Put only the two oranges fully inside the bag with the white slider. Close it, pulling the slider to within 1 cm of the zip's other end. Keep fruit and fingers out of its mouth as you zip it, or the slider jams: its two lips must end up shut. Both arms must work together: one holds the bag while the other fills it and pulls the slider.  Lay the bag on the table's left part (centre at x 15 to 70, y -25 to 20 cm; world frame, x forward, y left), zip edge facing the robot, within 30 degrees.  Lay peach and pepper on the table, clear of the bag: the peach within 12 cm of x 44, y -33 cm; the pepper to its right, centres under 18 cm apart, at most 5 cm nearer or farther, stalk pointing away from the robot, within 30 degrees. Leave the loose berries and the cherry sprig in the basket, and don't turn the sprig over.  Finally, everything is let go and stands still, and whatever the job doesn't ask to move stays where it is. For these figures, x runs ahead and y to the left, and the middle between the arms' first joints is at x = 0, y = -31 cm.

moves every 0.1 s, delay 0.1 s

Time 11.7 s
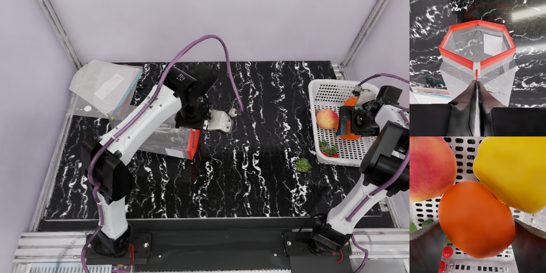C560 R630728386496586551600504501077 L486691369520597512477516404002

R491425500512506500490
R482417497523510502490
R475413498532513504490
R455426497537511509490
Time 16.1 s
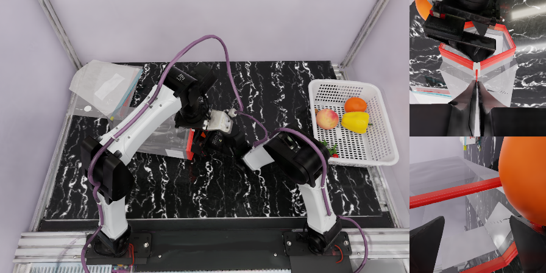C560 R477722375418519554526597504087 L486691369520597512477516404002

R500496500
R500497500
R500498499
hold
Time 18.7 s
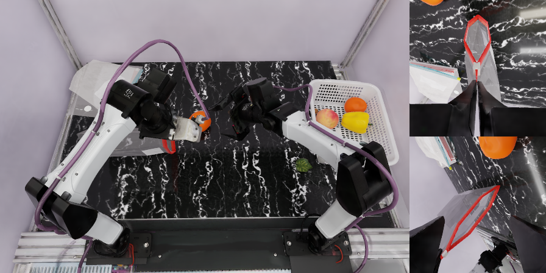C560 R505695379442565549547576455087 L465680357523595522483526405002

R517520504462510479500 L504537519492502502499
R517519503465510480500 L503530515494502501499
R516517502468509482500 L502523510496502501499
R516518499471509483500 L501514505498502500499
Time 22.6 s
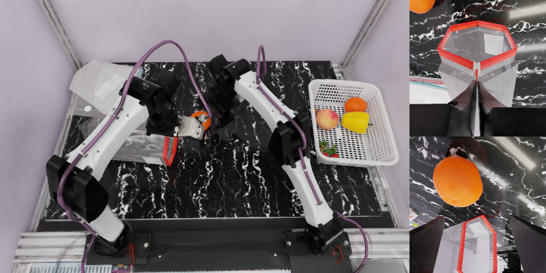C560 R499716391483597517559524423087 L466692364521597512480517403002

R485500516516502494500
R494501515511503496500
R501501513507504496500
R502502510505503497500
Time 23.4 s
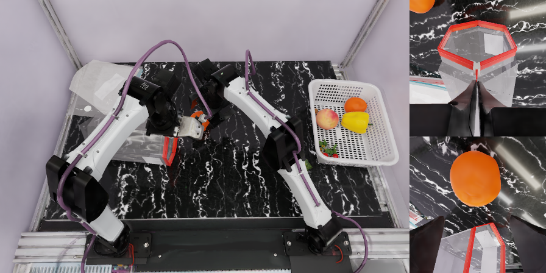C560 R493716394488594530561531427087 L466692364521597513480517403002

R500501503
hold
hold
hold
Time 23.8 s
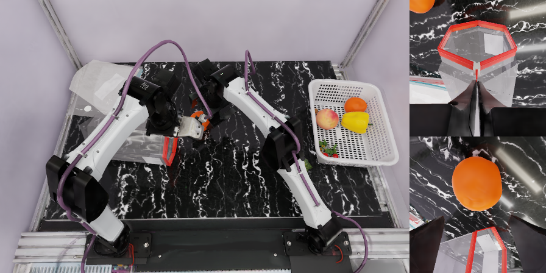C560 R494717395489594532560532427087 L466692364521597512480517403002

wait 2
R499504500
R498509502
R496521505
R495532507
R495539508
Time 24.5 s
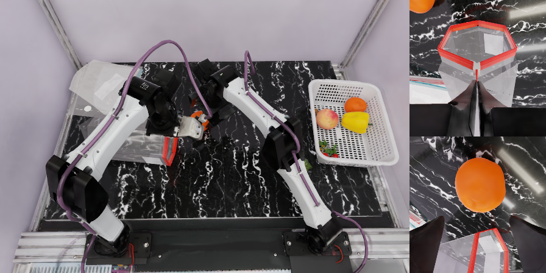C560 R493718396489594533560533427087 L466692364521597512480517403002

R495542508
R495536508
R495530508
R495522507
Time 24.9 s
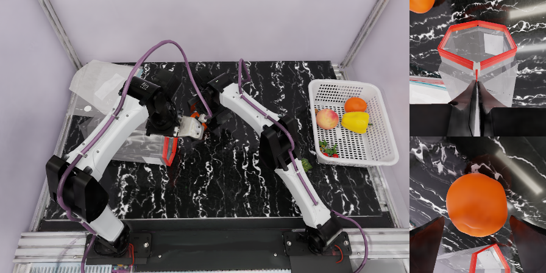C560 R492729398490594532560532427087 L466692364521597512480517403002

R497519505
R499513502
R500509501
R501507499
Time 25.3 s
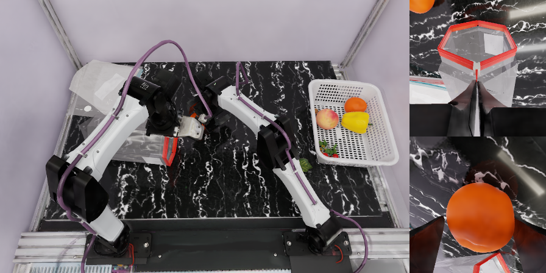C560 R490733400489594533560533427087 L466692364521597512480517403002

R501507499
R502507499
R502507498
R502507498
R502506498
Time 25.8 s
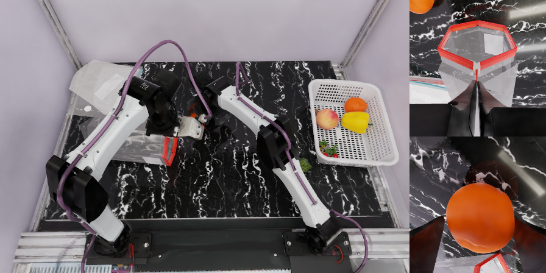C560 R490733400489594533560533427087 L466692364521597512480517403002

R501504499
R501502500
hold
hold
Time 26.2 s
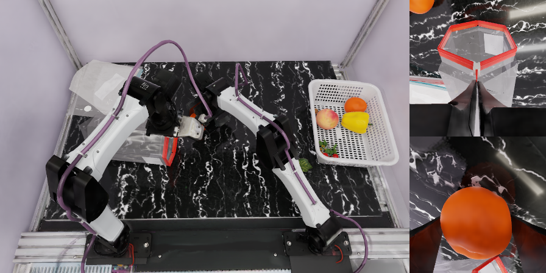C560 R491735400490594532560532427087 L466692364521597512480517403002

R500498500
R500498500
R500498500
R500498500
R500498500
R500498500
hold
R500498500
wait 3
R500498500
R500498500
R500497501500500501465
R500498501500500501465
R500497501500500501474
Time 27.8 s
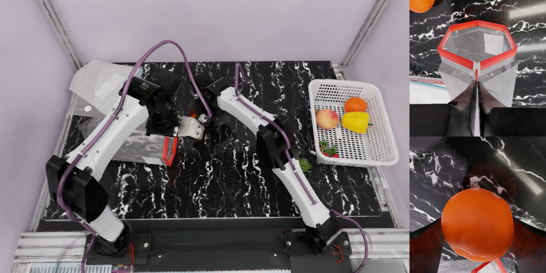C560 R491736399489594532561531427078 L466692364521597512480517403002

R499497501500500500477
R499493500500500500477
R499488500501500500477
R501481499501500501490
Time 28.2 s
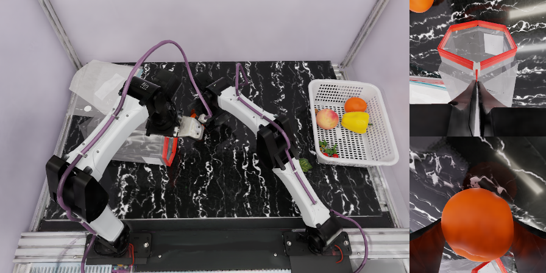C560 R491735400489594532560532427076 L466692364521597512480517403002

R503476497501500502490
R506471494503499505490
R509466491506498508490
R511464488510497512490
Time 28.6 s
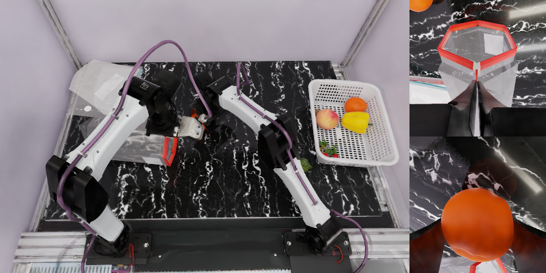C560 R493733397489595530561530427076 L466692364521597512480517403002

R507462492515496517490
R501465493519494520490
R497468492522493522490
R494472489525491524490
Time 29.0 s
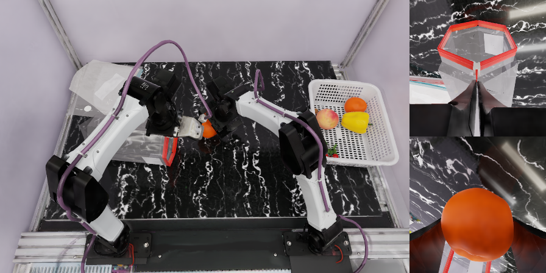C560 R500727389479591535559541430076 L466692364521597512480517403002

R492472486527490526490
R488471485529488527490
R485469486532487528490
R481469486533486527490
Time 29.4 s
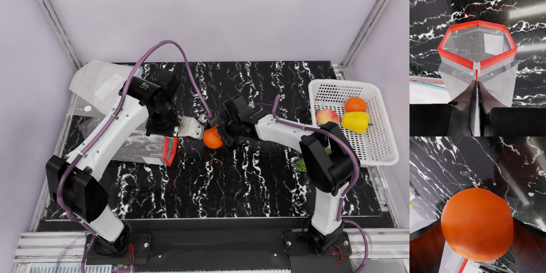C560 R503727378460579546555561443076 L466692364521597512480517403002

R479470483533484527490
R473469482534483526490
R469469479534481526490
R462469480534480525490
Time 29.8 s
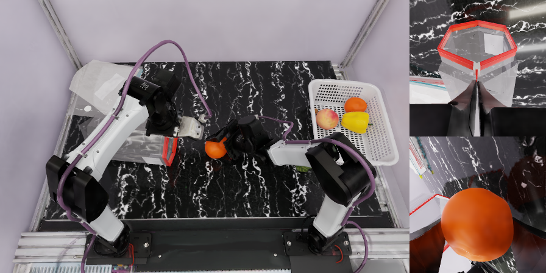C560 R503728370441559555547581464076 L466692364521597512480517403002

R456470482533479525490
R453476489529482521490
R453481493524485518490
R460478497519490514490
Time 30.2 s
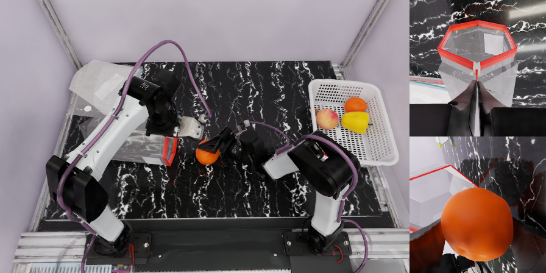C560 R494727365423535554535593490076 L466692364521597512480517403002

R465475502515493511490
R474473505512496509490
R482476506509498508490
R488485503506499506490
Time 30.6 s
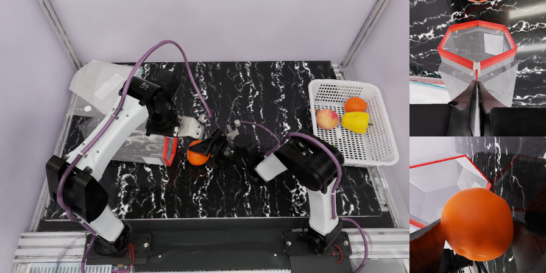C560 R486724364418524552529596501076 L466692364521597512480517403002

R490489502505499504490
R490491502504499504490
R490491501504498504490
R491492501504498503490
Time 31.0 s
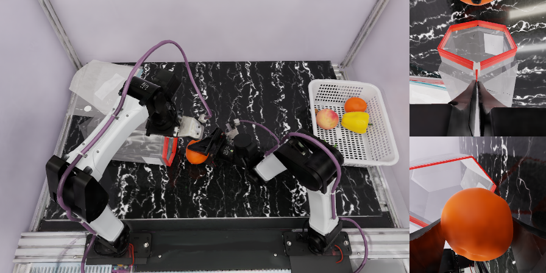C560 R485723364417522552527596503076 L466692364521597512480517403002

R494493501503499503490
R497494501
R499497501
hold
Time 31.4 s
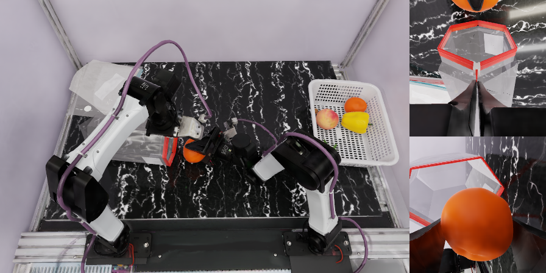C560 R483721365416517552524597507076 L466692364521597512480517403002

hold
R501502500
R501502500
R501502500
R501502500
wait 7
R496501500
R491502500
R481501502
R471500503
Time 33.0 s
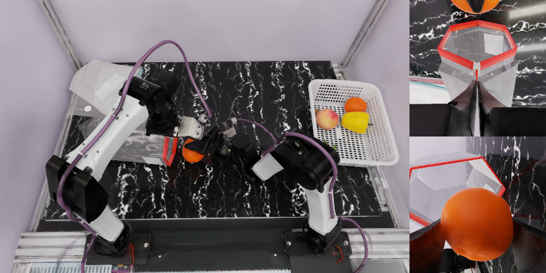C560 R482721365416517551524597507076 L466692364521597512480517403002

R465500506
R464501508
R465503510498503498490
R467505512498503498490
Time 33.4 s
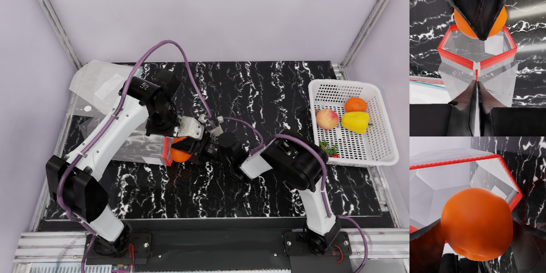C560 R470720365414515549522597509076 L466692364521597512480517403002

R468505512498503498490
R469505511498504498490
R477506509497504498490
R483505507498504498490
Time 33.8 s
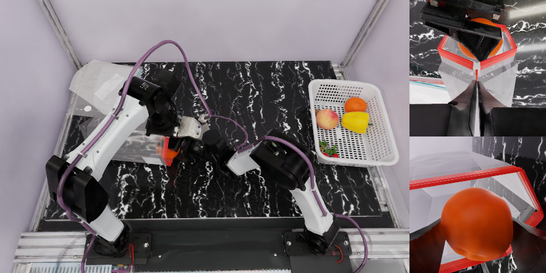C560 R459721367414515549523597509076 L466692364521597512480517403002

R492504506498503498490
R497503506498503498490
R501502505498503499490
R501501505499503499490
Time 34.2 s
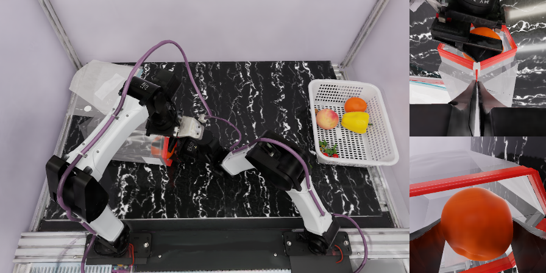C560 R456722367414517549524597508076 L466692364521597512480517403002

R501500505499503500514
R501500505499503500513
R500499504499502500512
R500500503
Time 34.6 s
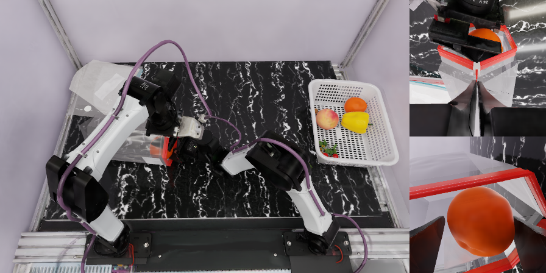C560 R456722368415517550524597508087 L466692364521597512480517403002

hold
hold
hold
hold
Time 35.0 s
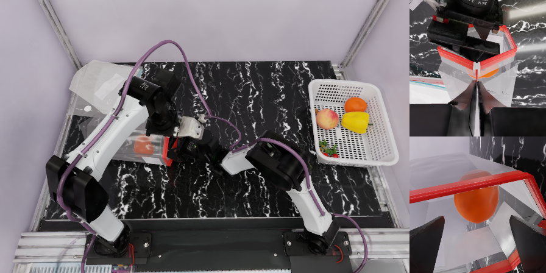C560 R456722368416518551525597507087 L466692364521597512480517403002

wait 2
R507499499
R513499498
R529497494
R545495491
R560487488503500496500 L499499499
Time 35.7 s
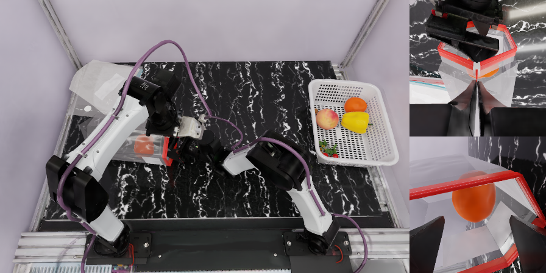C560 R459723368417519552525597506087 L466692363521597512480517403002

R565477487507500493500 L498497498501500499499
R570465489513501488500 L491489493504499495499
R574460492517503483500 L485482488507498492499
R579463498519505477500 L476470481511497486499
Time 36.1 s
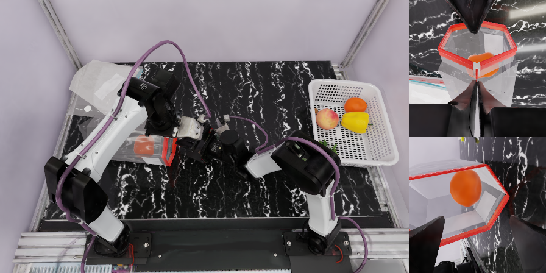C560 R480718367421523557533594508087 L465691363522597514481518403002

R583473503519507473500 L474462478514497482499
R586487509516509469500 L473461481514497478499
R588497513514512466500 L474464486513496475499
R589503514511513464500 L475468495510495472499
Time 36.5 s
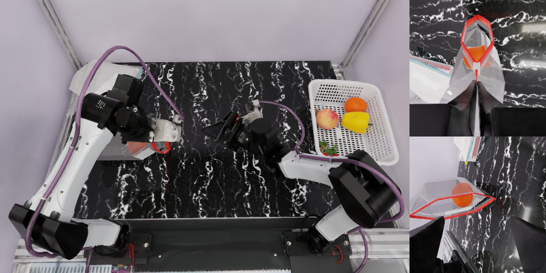C560 R503701372431522569549584523087 L453679356534589530494534406002

R589503514509513463500 L476472500508495469499
R589502514505512462500 L479473503507496467499
R588497517504512462500 L482472503508498467499
R586490518501511462500 L493473502508501471499
